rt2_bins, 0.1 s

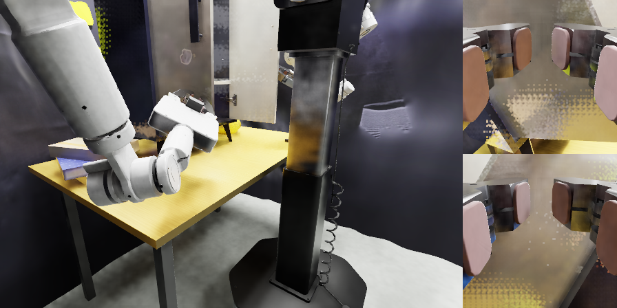R 307 -290 383, 45 82 34, 66 -57 49, 31. L 297 273 289, 61 -77 18, -62 -61 -50, 29. Camera -267 849 362, 56 -77 -31, -81 -59 0

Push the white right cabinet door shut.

0 128 133 127 129 129 127 172 129 124 128 128 128 128 178
